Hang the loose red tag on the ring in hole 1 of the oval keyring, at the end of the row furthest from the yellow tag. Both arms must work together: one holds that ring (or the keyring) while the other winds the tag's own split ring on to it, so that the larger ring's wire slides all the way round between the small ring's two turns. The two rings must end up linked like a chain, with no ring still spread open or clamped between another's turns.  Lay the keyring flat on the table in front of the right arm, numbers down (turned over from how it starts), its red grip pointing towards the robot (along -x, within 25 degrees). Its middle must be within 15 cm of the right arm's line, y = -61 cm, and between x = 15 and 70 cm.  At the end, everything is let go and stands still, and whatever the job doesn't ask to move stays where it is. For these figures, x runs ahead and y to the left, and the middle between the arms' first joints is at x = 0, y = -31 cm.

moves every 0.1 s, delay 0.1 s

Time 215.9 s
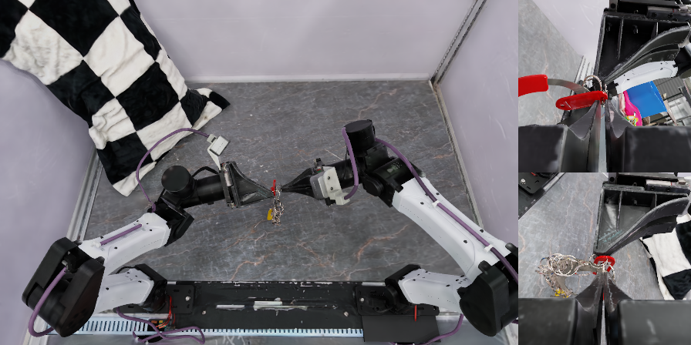C560 R506672340405522477468443576001 L501673341597490521504417444003

R499503493496496500500 L498500492499505502498
R499502494496497500500 L499499494499505501498
R499502497497498500500 L499499495500503501498
L500499498
R500502501
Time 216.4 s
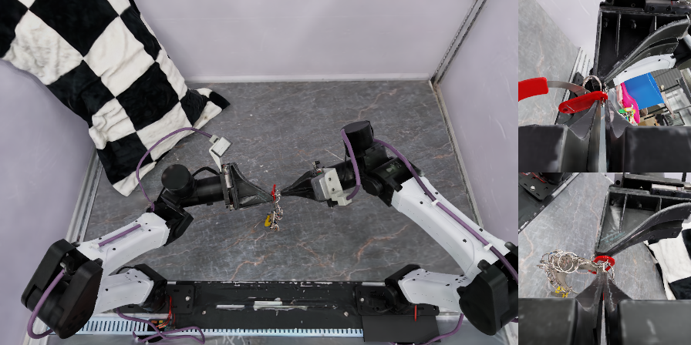C560 R506672338406521474466445576001 L501674339598492517503417445003

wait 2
L500498501
L500498500
L500498500
hold
L500498501
L500498501
R500501500501500499500 L499500500501502501498
R501502499502500499500 L500502498501504503498
R501503498503499498500 L500502497501506505498
R501504498503499497500 L500504496501508506498
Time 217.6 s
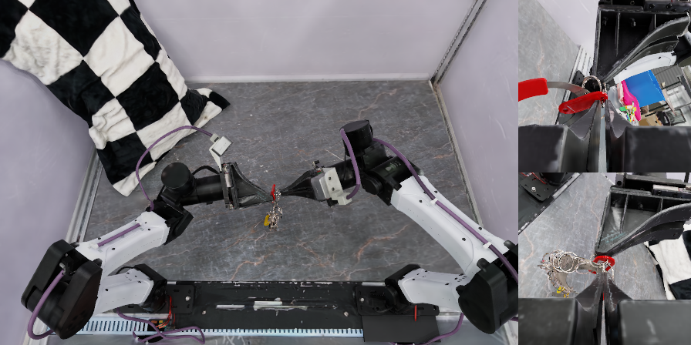C560 R505672338406521473465444575001 L501673338599493515503417444003

R501505497502499496500 L499505495501508507498
R501506497502499496500 L499507495501508507498
R501508498502499495500 L499508496500508508498
R502508498502499495500 L499509496499508508498
R502508498502499495500 L499508496499507508498
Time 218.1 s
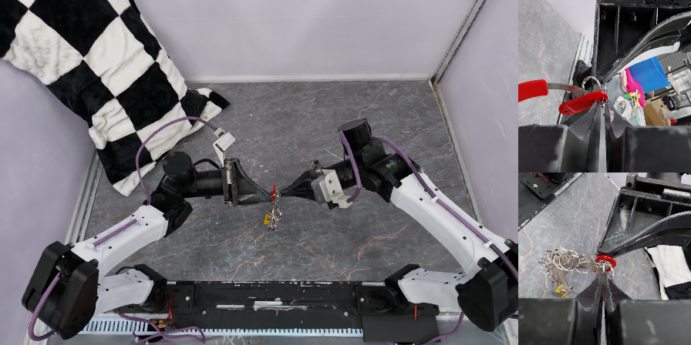C560 R505671337407523471463441572001 L501672338600499507503420440003

R502509498502500495500 L500510496498507508498
R502510497501500495500 L500511495498507508498
R502510498500500495500 L500511495498507508498
R502509498500499495500 L500510496497507507498
R502509498500499495500 L500510495497508507498
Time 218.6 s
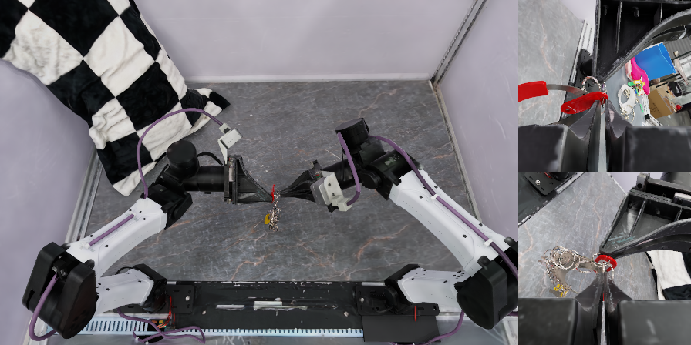C560 R505671336408526470460439569001 L501672337600505501505422437003

R502509497500499495500 L500510495496508507498
R502509496500499495500 L499510494496508507498
R502509496499499495500 L499509494496507506498
R502509497499499495500 L499509494496507506498
R502509497499499495500 L499510494496507506498
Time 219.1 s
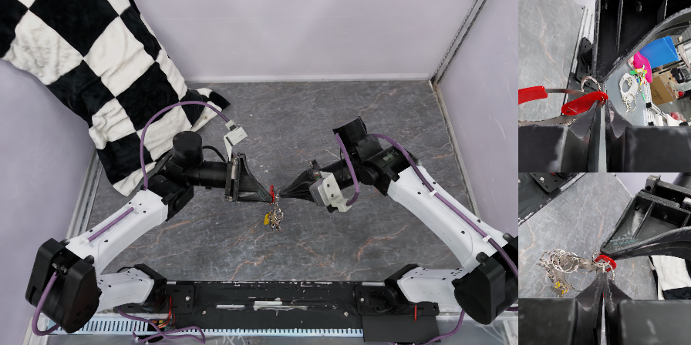C560 R505671336410528468457439567001 L501672337599511495505423436003

R502509497499499494500 L499509494496507507498
R502509496499498494500 L499509494496507506498
R502508496499498495500 L499508494496507506498
R502508496499498495500 L499508494496507506498
R502508495499498496500 L499508493496507506498
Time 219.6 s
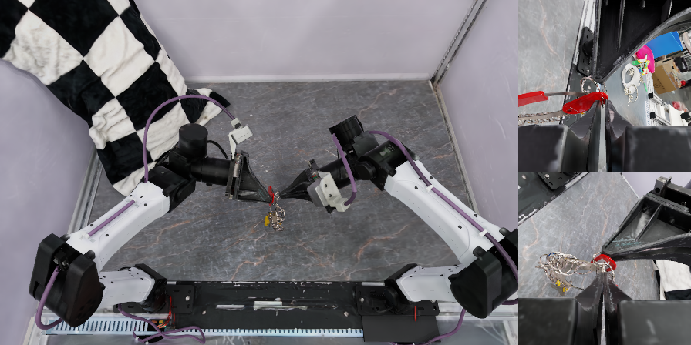C560 R505672336411532466454440565001 L501673337598517490506424436003

R502507495499499496500 L498508493496507506498
R502507494498499496500 L498508492496507505498
R502507495498498495500 L499508492496508505498
R502507495499498494500 L499508492496508505498
R502507496499498494500 L499508493496508505498
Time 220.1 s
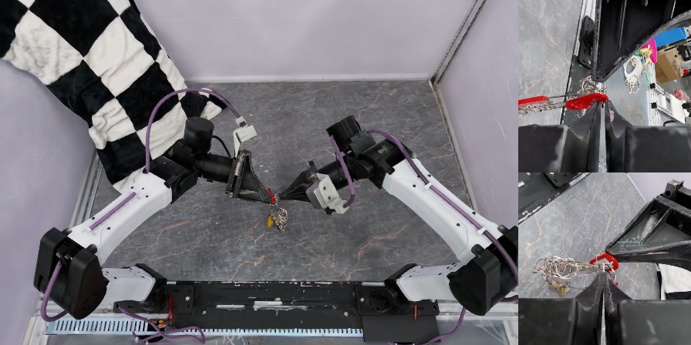C560 R505672335413534465451440563001 L501673337597521485506425435003

R502507496500498494500 L499508492497508505498
R502506495500498494500 L499507491497508504498
R502506495500498494500 L499508491497508504498
R502506495499498495500 L499507491496508504498
R502505495499499495500 L500507491496508504498
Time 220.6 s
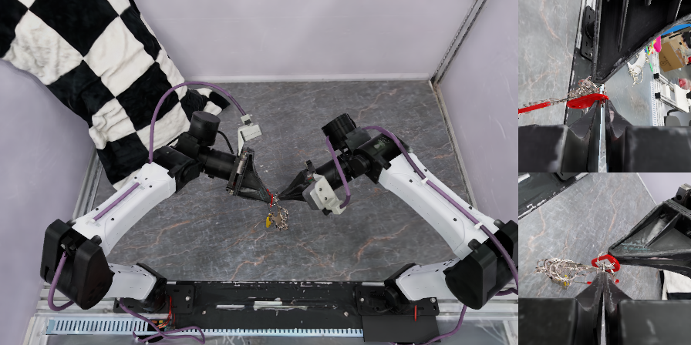C560 R505673335416540464446440560001 L501673337595525480505426432003

R502505496499499496500 L500507492496507504498
R501504495499499496500 L500506491496506503498
R501503496498499497500 L500505492495504503498
R501503496498499498500 L500505492495503502498
R501502498 L500505493494503502498
